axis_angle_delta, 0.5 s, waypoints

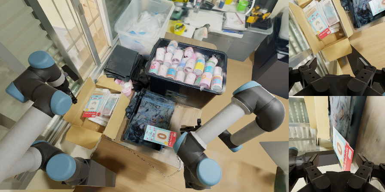R 323 -328 113, -2 97 -26, 0 -26 -97, 80. L 327 352 620, 1 2 -100, -66 -75 -2, 85. Camera -81 -48 1362, 50 1 -87, 3 -100 0

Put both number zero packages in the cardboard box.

right position: -0.7 1.3 -2.5; rotation: -0.05 0.04 1.00 1.6; gripper: 8.0
left position: 0.0 0.0 0.0
